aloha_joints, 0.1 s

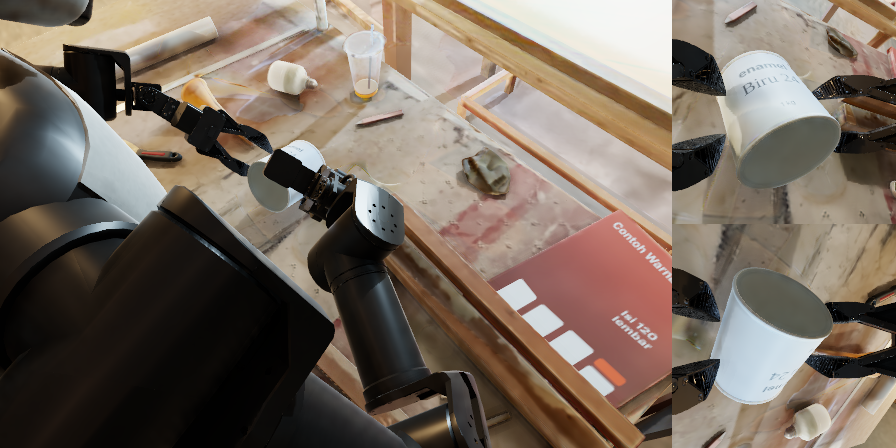R joints -11 -31 49 -115 23 26 39, 373 59 84, 32 69 -65, 90 -1 44, 38. L joints -2 72 -37 -118 2 8 -27, 371 184 91, 35 -59 -73, -90 1 -44, 38. Camera 22 -374 769, 37 41 -83, 59 -80 -13
[-0.043, 1.259, -0.647, -2.063, 0.027, 0.135, -0.473, 0.41, -0.200, -0.544, 0.851, -2.009, 0.400, 0.462, 0.685, 0.41]

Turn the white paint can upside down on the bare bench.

[-0.162, 1.195, -0.629, -2.060, 0.147, 0.245, -0.714, 0.40, -0.276, -0.478, 0.805, -2.006, 0.286, 0.586, 0.856, 0.40]
